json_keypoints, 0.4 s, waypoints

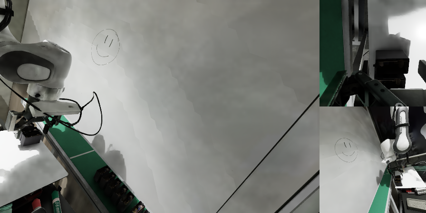R 332 67 90, -2 1 -100, -100 0 2, 77. Camera 92 -425 511, 91 34 -23, 41 -79 45
{"arm": {"points": [334.2, 66.5, 210.4, 380.7, 67.1, 89.6, 283.8, 67.2, 91.2]}}

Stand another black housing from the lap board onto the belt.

{"arm": {"points": [337.1, 66.4, 195.6, 376.9, 66.6, 74.5, 291.0, 66.9, 76.7]}}
